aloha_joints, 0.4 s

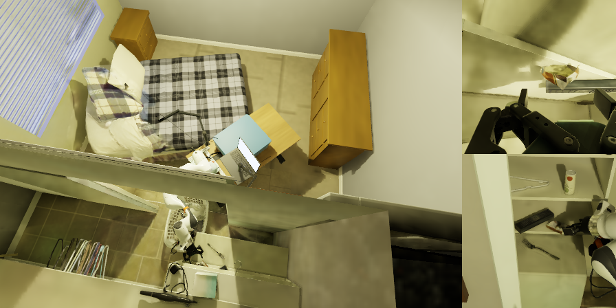R joints -1 77 107 -81 -83 126 3, 684 -475 883, 79 -14 -59, 17 99 0, 87. Camera 726 -186 2770, -29 21 -93, 58 81 0
[-0.026, 1.346, 1.864, -1.406, -1.448, 2.191, 0.060, 1.00]

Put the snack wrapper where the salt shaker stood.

[-0.008, 1.358, 1.840, -1.409, -1.470, 2.217, 0.078, 0.99]
